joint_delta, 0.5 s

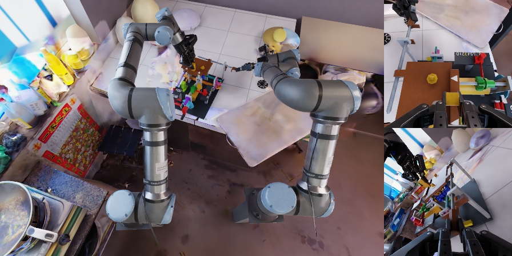R joints -96 -136 -77 -61 160 -46, 734 -269 149, 7 94 -35, 63 -31 -71, 17. L joints -95 -138 -43 -100 64 115, 734 -7 194, -22 -43 -88, -89 46 0, 21. Camera -122 18 1068, 47 0 -89, -4 -100 -2

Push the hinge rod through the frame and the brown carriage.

R506496504514500514483 L500500500500500500479
